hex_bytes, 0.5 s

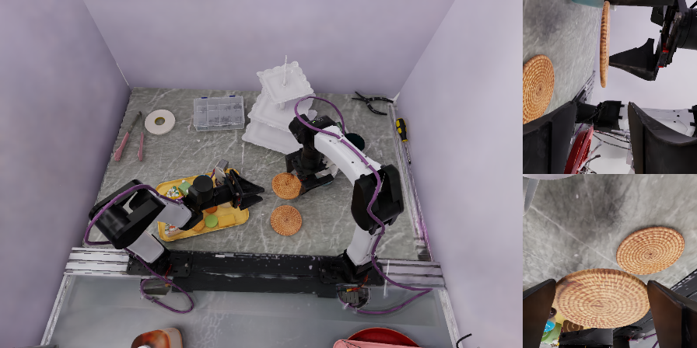R 130 865 425, 4 100 -6, 39 -7 -92, 89. L 2 854 375, 89 18 41, 13 -98 15, 50. Camera 972, 1 89 46, 100 -1 0

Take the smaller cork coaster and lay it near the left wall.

7CC7C87FE80F80B7CD17A7AA7C98118117B87EF720
